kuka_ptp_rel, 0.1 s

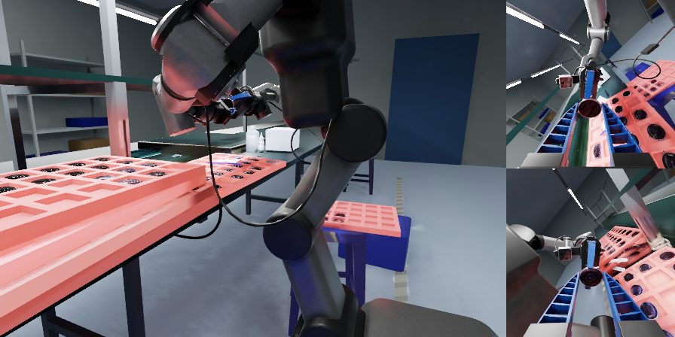R joints -15 -63 42 -104 23 -55 13, 243 -41 240, 0 100 0, 75 0 -67, 43. L joints -15 55 -43 -112 -32 -41 64, 240 -22 239, 0 -100 0, -74 0 -67, 43. Camera -201 862 245, 36 -91 -21, -93 -37 0

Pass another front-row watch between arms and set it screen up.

R: GRIP(34.7)
L: GRIP(32.4)
